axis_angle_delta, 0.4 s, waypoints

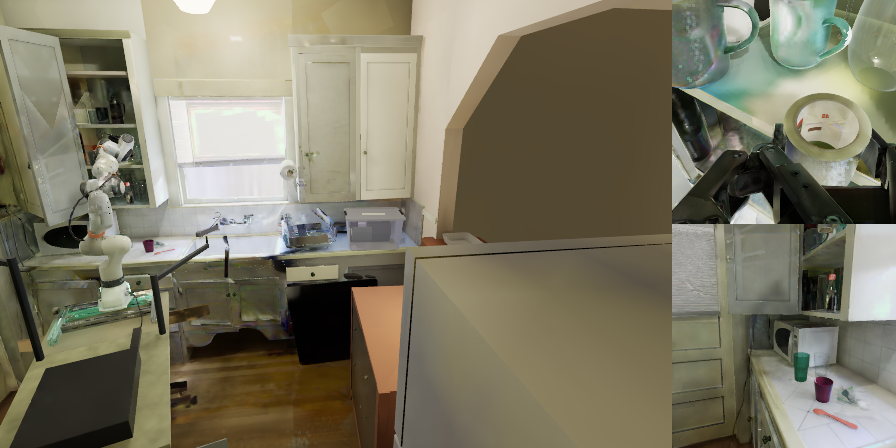R 744 -65 710, 85 24 -47, 28 -96 2, 56. Camera -2258 -447 1061, 88 -37 -31, -39 -92 0

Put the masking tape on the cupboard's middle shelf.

position: 6.0 0.9 -0.2; rotation: 0.64 0.37 -0.67 1.5; gripper: 1.6
